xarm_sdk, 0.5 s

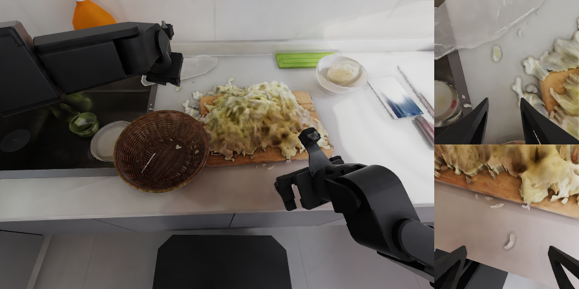R 369 -159 62, 41 15 -90, 35 -94 0, 99. L 649 158 91, 32 -8 -94, -16 -99 3, 39. Base. Camera 219 25 483, 50 0 -87, 1 -100 0
right.set_servo_cartesian([369.1, -158.6, 62.5, -179.9, -26.0, 20.1])
right.set_gripper_position(844)
left.set_servo_cartesian([649.5, 158.4, 91.4, 178.2, -19.3, -8.4])
left.set_gripper_position(330)
base.move(0.0, 0.0, 0.0)

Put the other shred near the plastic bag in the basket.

right.set_servo_cartesian([369.3, -158.8, 62.5, -179.9, -26.0, 20.1])
left.set_servo_cartesian([694.9, 156.5, 55.0, 178.0, -17.9, 1.7])
left.set_gripper_position(343)
